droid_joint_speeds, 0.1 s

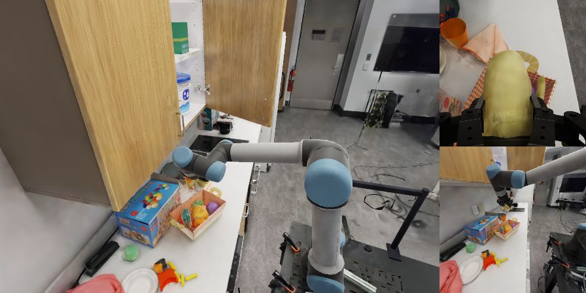R joints -190 -79 92 -110 -126 80, 579 -110 503, 0 -59 -81, -100 3 -2, 37. Camera 282 697 1168, 21 -84 -49, -97 -24 0

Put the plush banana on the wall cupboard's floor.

[-0.20, -0.34, 0.11, -0.46, 0.17, -1.09, 0.99]
